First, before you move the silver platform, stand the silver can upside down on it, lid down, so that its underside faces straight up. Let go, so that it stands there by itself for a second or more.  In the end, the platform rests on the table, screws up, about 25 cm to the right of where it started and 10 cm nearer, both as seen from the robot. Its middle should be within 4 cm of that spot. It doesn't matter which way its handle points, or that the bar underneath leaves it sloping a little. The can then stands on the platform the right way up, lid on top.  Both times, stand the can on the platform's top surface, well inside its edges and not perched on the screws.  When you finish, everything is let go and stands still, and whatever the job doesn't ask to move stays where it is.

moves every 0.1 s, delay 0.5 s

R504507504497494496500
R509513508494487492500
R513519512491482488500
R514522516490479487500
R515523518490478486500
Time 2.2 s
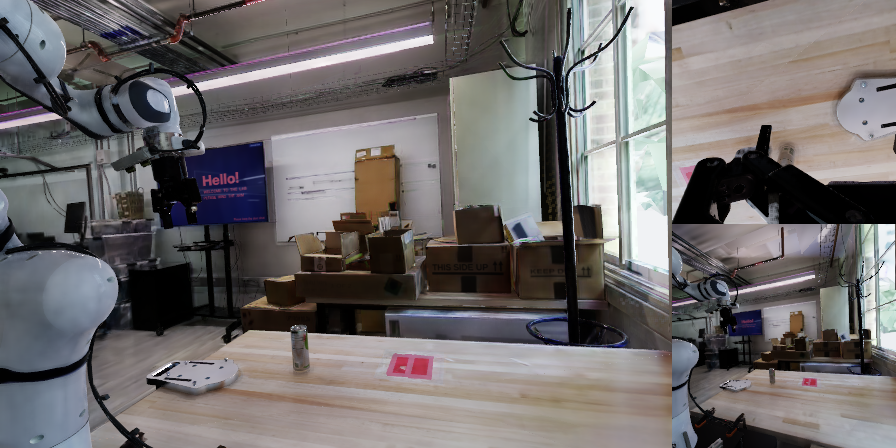C503 R406510460511599498414510549087e383445342

R516522518490477486500
R516522518489477486500
R516521517489477487500
R515522517489477487500
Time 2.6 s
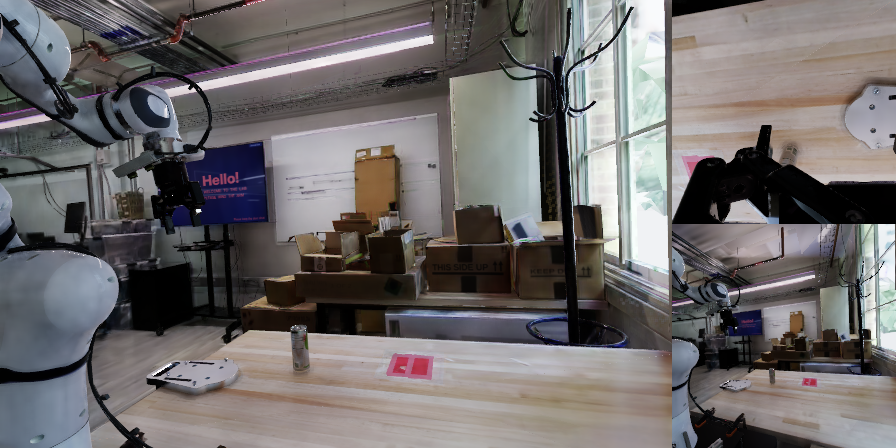C503 R408513461519598494410519539087e384445345

R515522517490476487500
R515523517490476486500
R515523516490476486500
R515523516490477486500
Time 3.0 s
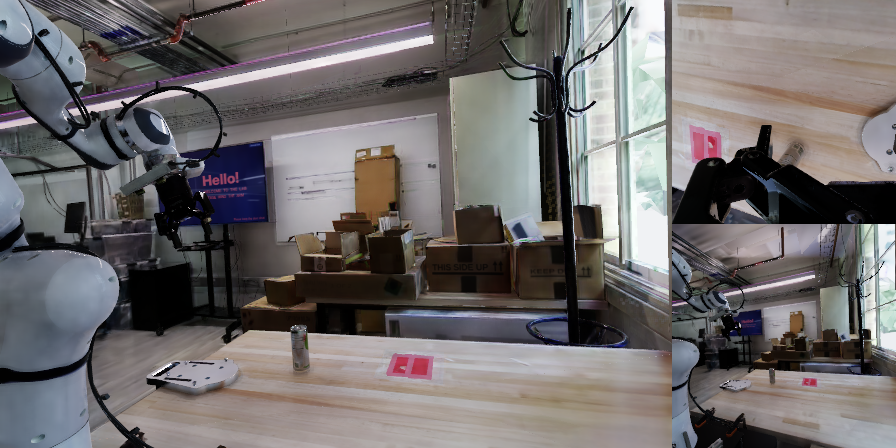C503 R412520465534593489408535516087e385443353

R515523516489477487500
R515523516489477487500
R515524516489477487500
R514525516489477487500
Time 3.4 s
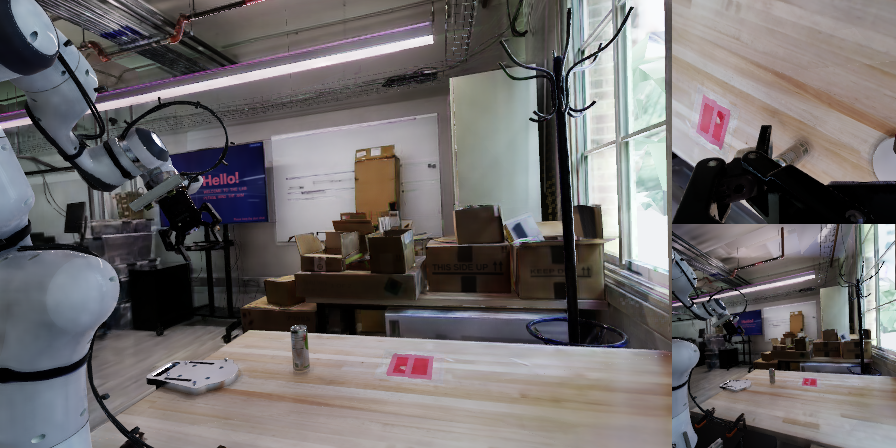C503 R416527470549586488413548492087e387442360

R514525516489477487500
R514525516489477487500
R514525516489477487500
R514526516489477487500
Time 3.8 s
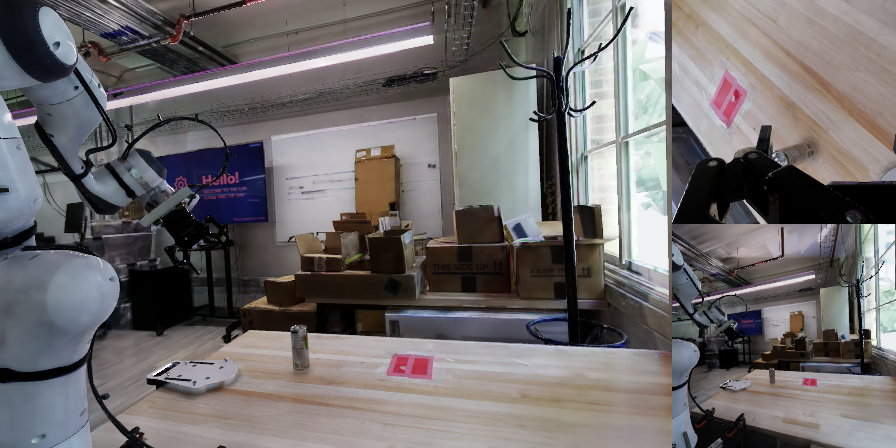C503 R421534474563577492425558468087e388441367

R514527516489477487500
R514527516489477487500
R514528516489477487500
R514529516489477488500
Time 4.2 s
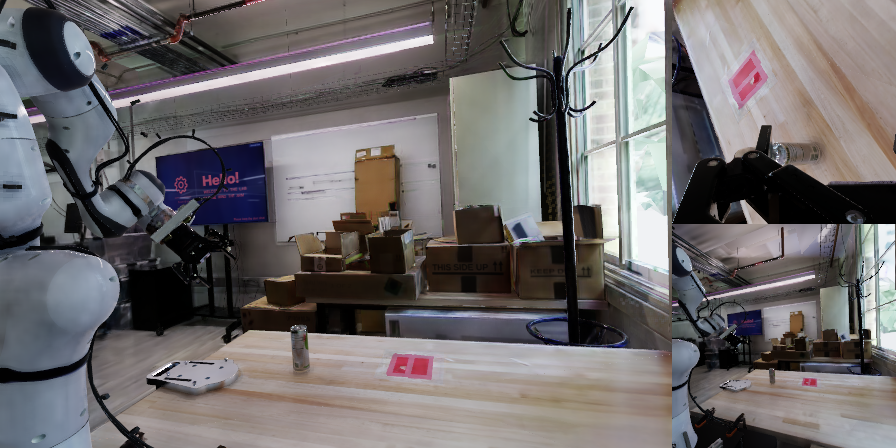C503 R425541478573569498440562449087e389442372

R513529516489478488500
R513530516489478488500
R513530516489479488500
R513532516489479488500
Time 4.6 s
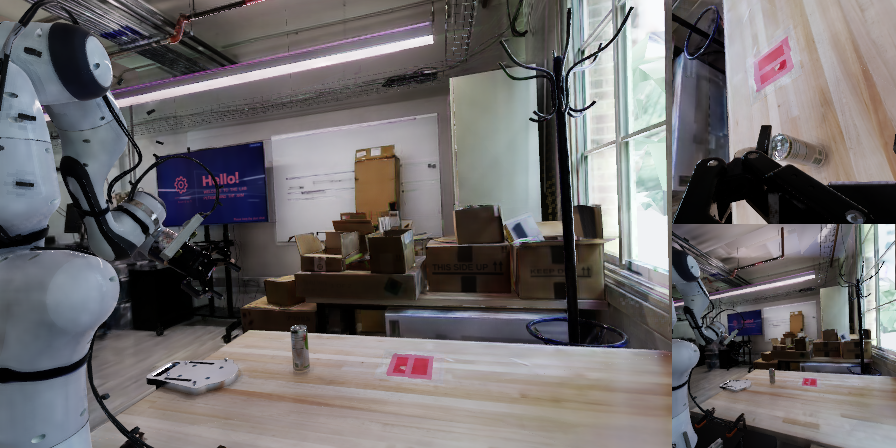C503 R429550483582556510466562429087e391443380

R514532516490479488500
R515533515490479488500
R515533515490480488500
R515533514490480487500
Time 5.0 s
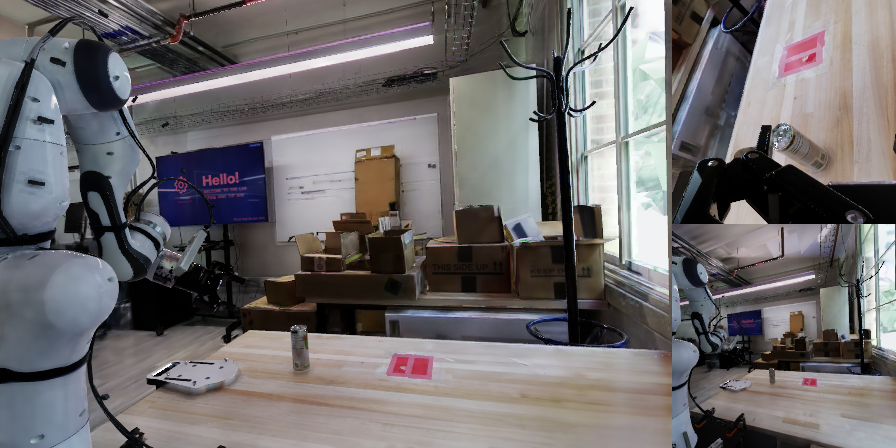C503 R433559487586546524493556418087e394444388

R515532515491480487500
R514532515491480486500
R514532515490480486500
R514533515490480486500
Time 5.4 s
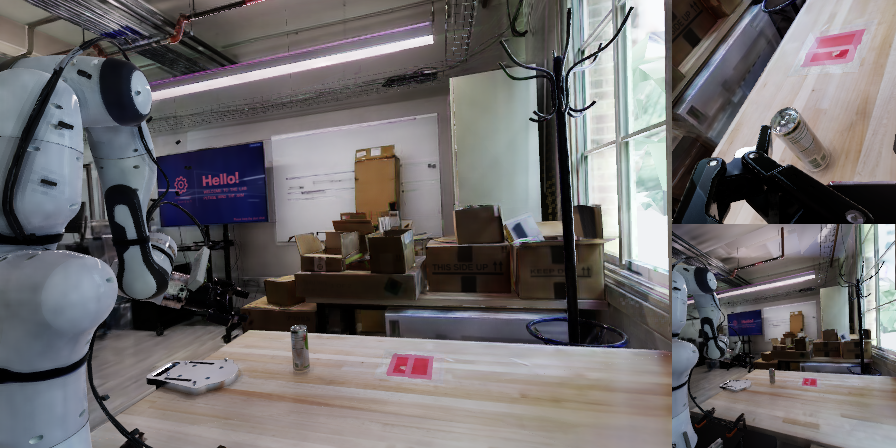C503 R437568492584538538519546413087e398448397

R515533515490479486500
R515531515490481486500
R514527515491483488500
R511522515493486489500
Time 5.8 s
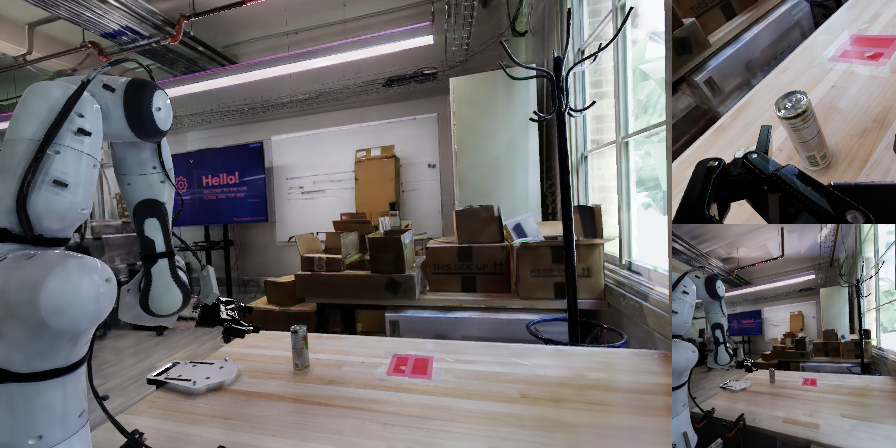C503 R441578496579532553543533416087e403452406

R507514513496490492500
R506511511497492493500
R505509510497493494500
R506507509497493494500
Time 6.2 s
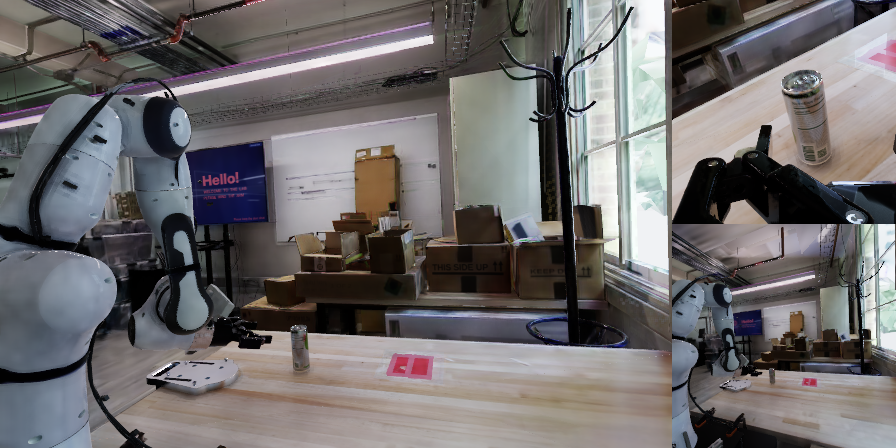C503 R444589499570529565563518425087e407458414

R507507508497493495500
R507507508497494495500
R506507507498494495500
R506508507498494495500
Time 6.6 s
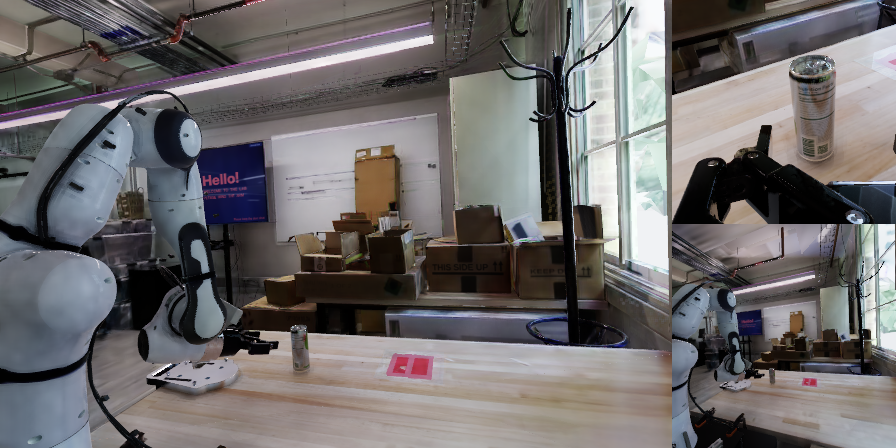C503 R446594502565527571572509431087e410462419

R505505506498495496500
R504503505499497497500e497504505
R503500505e495502503
R501498505
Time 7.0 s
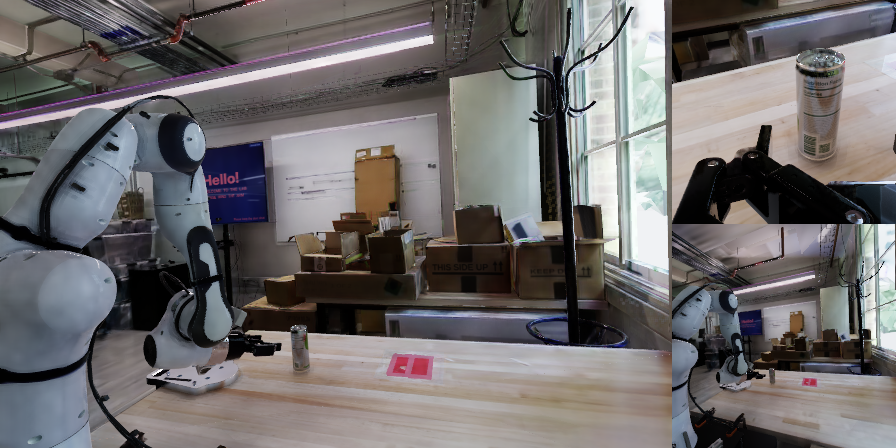C503 R447597503561527574576504436087e412464420

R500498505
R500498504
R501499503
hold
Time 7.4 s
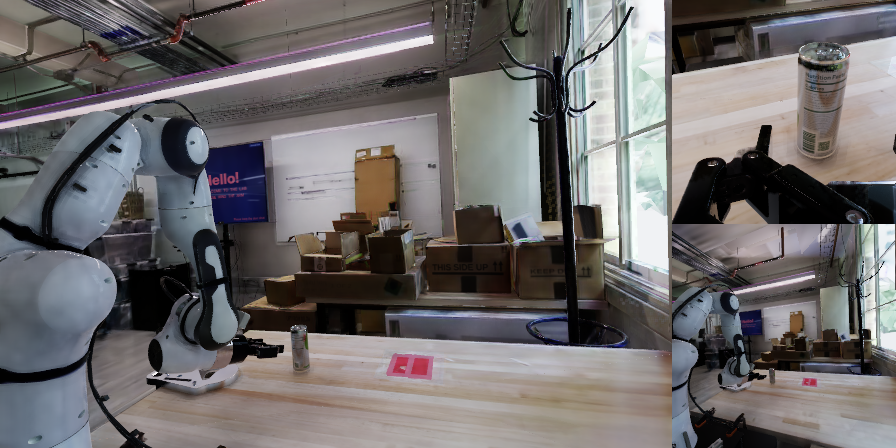C503 R448599504559527576579500438087e412466422

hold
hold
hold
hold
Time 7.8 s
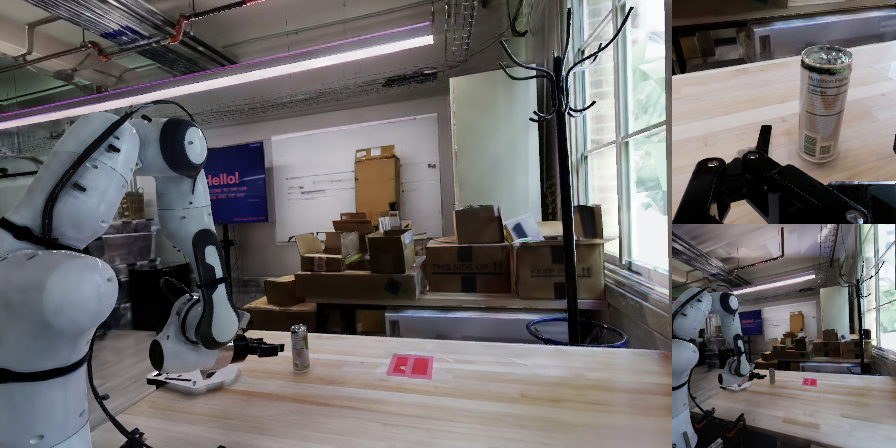C503 R448598505559526576579500439087e411466422

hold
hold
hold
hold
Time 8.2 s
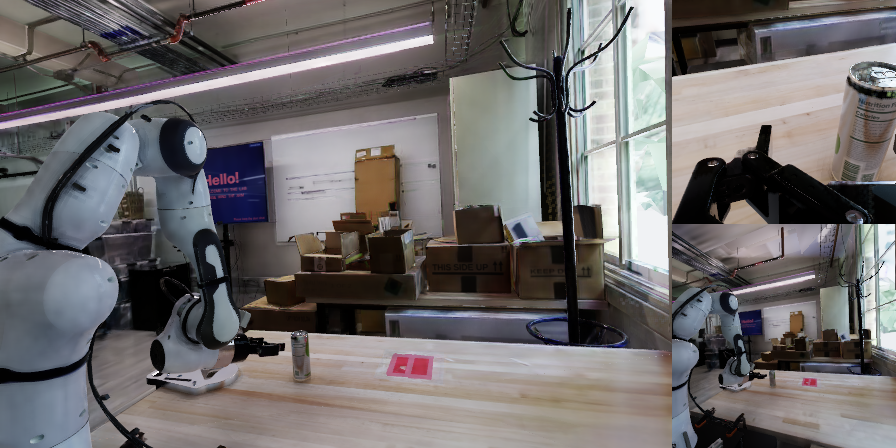C503 R448598505559526577580499439087e411466422

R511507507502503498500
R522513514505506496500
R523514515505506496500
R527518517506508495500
